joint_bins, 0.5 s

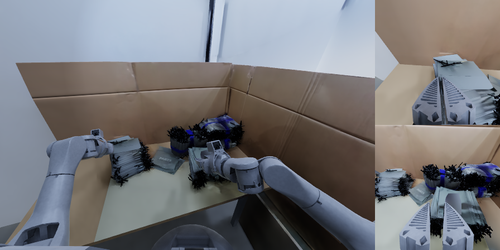R joints -64 -42 -30 -138 73 -50 -51, 383 -41 202, 75 29 -59, 36 -93 -1, 44. L joints 61 20 -20 -106 -36 69 23, 490 514 168, 69 30 -66, 40 -92 -1, 8. Base. Camera -115 26 705, 86 1 -51, 1 -100 0

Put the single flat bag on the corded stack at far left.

128 128 128 128 128 128 128 95 129 139 132 136 106 123 141 0 128 128 128
